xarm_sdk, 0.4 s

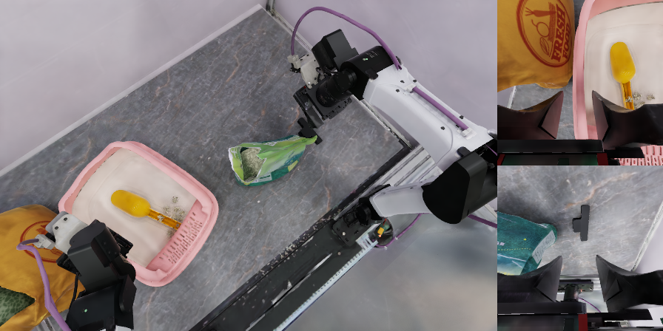R 282 -346 143, 27 0 -96, 0 -100 0, 61. L 341 279 156, 67 36 -65, 31 -93 -19, 48. Camera 147 -2 801, 21 -16 -96, -62 -78 0
right.set_servo_cartesian([281.8, -346.0, 143.1, -179.8, -15.9, 0.0])
right.set_gripper_position(626)
left.set_servo_cartesian([341.0, 278.7, 156.4, -163.7, -47.5, 6.1])
left.set_gripper_position(495)

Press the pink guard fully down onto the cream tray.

right.set_servo_cartesian([282.1, -346.1, 143.1, -179.8, -16.0, 0.0])
right.set_gripper_position(628)
left.set_servo_cartesian([343.4, 287.6, 123.0, -161.7, -49.9, 6.5])
left.set_gripper_position(493)
